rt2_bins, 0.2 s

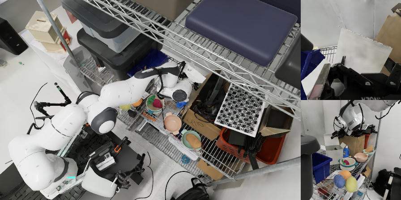R 912 -179 188, 75 24 -62, 9 -96 -25, 88. Camera 238 -465 1251, 32 31 -89, 67 -74 -2

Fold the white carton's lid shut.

0 129 133 129 128 128 128 0
